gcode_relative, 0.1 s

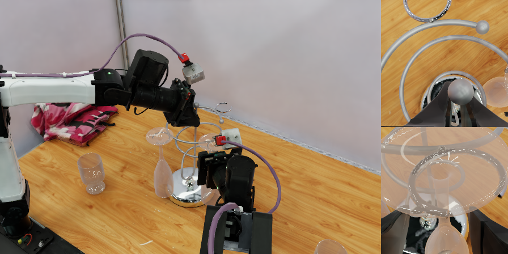R 350 -74 179, 65 76 -4, 76 -65 -4, 52. L 391 -5 260, 71 -55 -44, -61 -79 -1, 6. Camera -237 -397 820, 66 43 -62, 55 -84 0

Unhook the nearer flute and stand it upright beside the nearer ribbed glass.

T1 G91 G1 X0.1 Y-0.6 Z-0.4 A0.0 B0.2 C0.3 S51.0
T2 G91 G1 X0.0 Y0.0 Z0.0 A0.0 B0.0 C0.0 S0.0
